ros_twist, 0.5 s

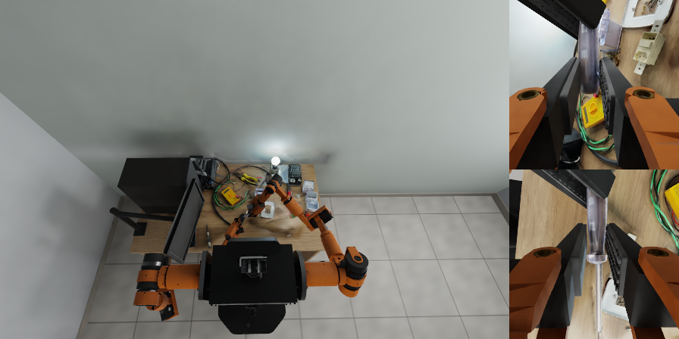R 386 9 199, -5 32 -95, 99 15 0, 15. L 371 56 185, 83 -35 -44, -52 -17 -84, 15. Camera -101 5 1530, 52 -2 -86, -2 -100 1

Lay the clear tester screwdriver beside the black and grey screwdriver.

right_twist: {linear: {x: 0.001, y: -0.019, z: 0.056}, angular: {x: -0.01, y: 0.00, z: 0.00}}
right_gripper: {position: 0.034}
left_twist: {linear: {x: 0.000, y: -0.001, z: 0.000}, angular: {x: 0.00, y: 0.00, z: 0.00}}
left_gripper: {position: 0.000}
